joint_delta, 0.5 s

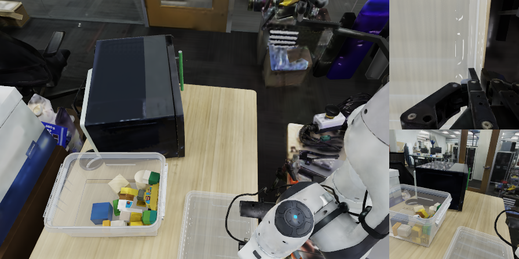R joints 21 -1 20 -168 -2 169 -50, 248 221 24, 2 0 -100, -100 -8 -2, 10. Camera 396 413 849, 11 -59 -80, -98 -18 0

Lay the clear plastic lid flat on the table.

R491520499526498485500490
